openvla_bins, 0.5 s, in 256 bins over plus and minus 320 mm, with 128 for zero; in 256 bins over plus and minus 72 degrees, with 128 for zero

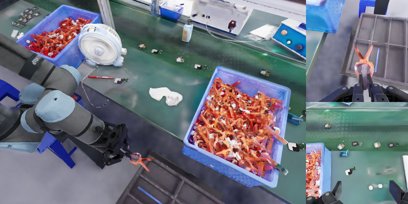R 629 48 321, 24 18 95, 85 43 -30, 88. L -89 185 590, 47 58 66, -34 81 -48, 12. Camera 698, 0 -57 -82

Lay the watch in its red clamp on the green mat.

128 128 128 128 128 128 255 119 121 125 128 128 128 0
